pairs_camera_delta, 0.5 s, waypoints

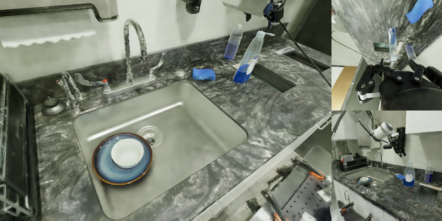R 347 -322 650, 40 36 84, -60 -59 54, 88. Camera 479, 7 -71 -70

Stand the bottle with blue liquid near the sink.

position x=+43 y=+36 z=+98 rotation rx=+0.3 ry=-1.2 rz=-0.2
